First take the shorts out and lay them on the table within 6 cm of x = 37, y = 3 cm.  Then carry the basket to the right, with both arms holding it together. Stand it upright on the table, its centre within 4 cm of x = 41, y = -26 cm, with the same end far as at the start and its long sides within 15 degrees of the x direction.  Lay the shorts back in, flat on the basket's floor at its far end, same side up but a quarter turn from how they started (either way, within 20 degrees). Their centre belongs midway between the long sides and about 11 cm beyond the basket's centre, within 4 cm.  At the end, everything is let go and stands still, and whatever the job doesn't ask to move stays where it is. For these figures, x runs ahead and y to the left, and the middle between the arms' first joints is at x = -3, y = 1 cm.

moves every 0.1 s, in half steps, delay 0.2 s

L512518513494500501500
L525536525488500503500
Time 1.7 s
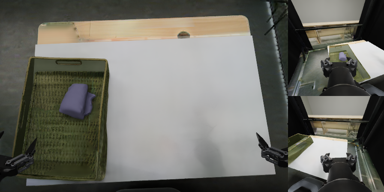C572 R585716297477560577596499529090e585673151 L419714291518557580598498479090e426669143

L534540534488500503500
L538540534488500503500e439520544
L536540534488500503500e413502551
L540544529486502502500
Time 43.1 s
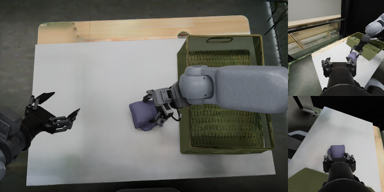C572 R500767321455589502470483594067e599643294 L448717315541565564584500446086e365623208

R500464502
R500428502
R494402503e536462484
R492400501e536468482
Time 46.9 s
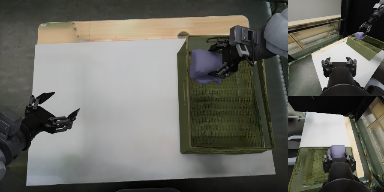C572 R547727349459590517504483598067e628626270 L448717315541565564584500446086e365623208

R555536536500514500490
R544548531502514498490
R536556528502514498490
R522564517500510500490
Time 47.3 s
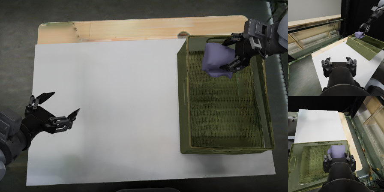C572 R558732356461589521513483598067e628629269 L448717315541565564584500446086e365623208

R518568516498508500490
R512572513498506500490
R505572511500506498490e485546512
R506544503e494534503
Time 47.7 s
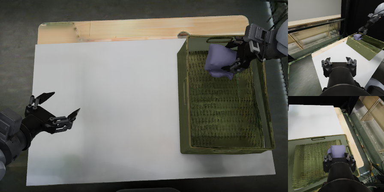C572 R561743359462589523520483597067e627634271 L448717315541565564584500446086e365623208

R502536504500504500490
R501538512
R501546506500504500490
R502528504
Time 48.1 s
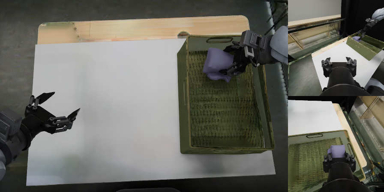C572 R562754361463589525523483596067e625640273 L448717315541565564584500446086e365623208

R504522503
R501522506
R500524502500502500490
R502520502
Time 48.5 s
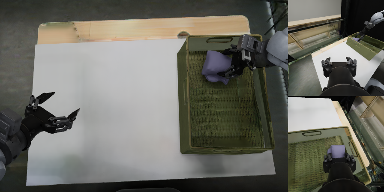C572 R562760361463589525524483596067e623643274 L448717315541565564584500446086e365623208

R502516504
R500514504500502498490
R500514504
R500514502
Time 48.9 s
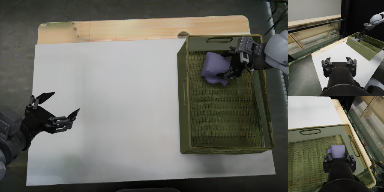C572 R562763361463589525525483595067e622645275 L448717315541565564584500446086e365623208

R502512504
R500508502502502500514
R500504502502502500514e502508496
R500502498500500500513
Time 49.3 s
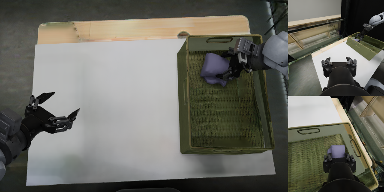C572 R562765362464590526526483595067e621646276 L448717315541565564584500446086e365623208

R502504498
R504504498
R504504500
hold
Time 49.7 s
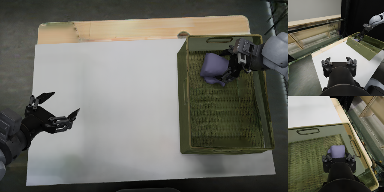C572 R562765362464589526526483595080e621647275 L448717315541565564584500446086e365623208

hold
hold
hold
hold
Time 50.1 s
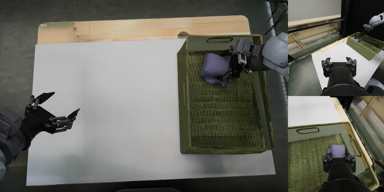C572 R562766362464590526526483595080e622646275 L448717315541565564584500446086e365623208

R507454491
R514406482
R516378484
R508378481
R510382479e540468445
R512380480e536474443
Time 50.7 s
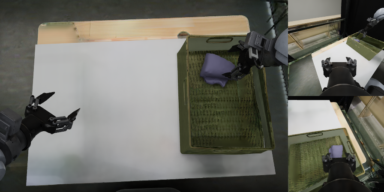C572 R566749358464590526526483595080e628639268 L448717315541565564584500446086e365623208

R510380481
R510380481
R507426489
R500472498
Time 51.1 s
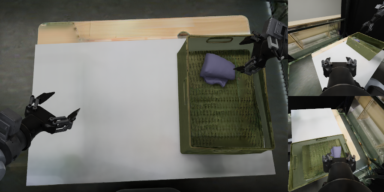C572 R569726354464590525526484595080e634633259 L448717315541565564584500446086e365623208

R498500496
hold
hold
hold
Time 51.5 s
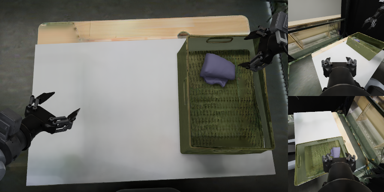C572 R569719353464589526526483595080e636630255 L448717315541565564584500446086e365623208

hold
hold
hold
hold
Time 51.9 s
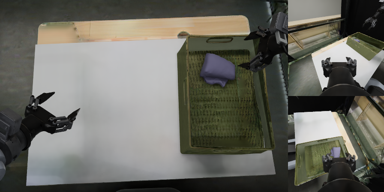C572 R569719353464589526526483595080e636630255 L448717315541565564584500446086e365623208

hold
hold
hold
hold
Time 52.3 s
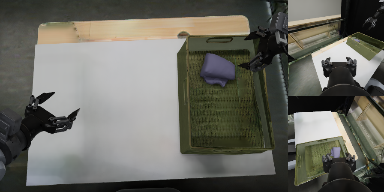C572 R569719353464589526526483595080e636630255 L448717315541565564584500446086e365623208

hold
hold
hold
hold
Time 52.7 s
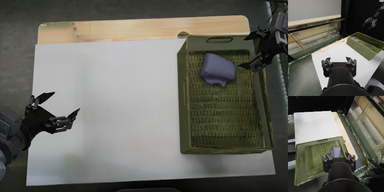C572 R569719353464589526526483595080e636630255 L448717315541565564584500446086e365623208

done
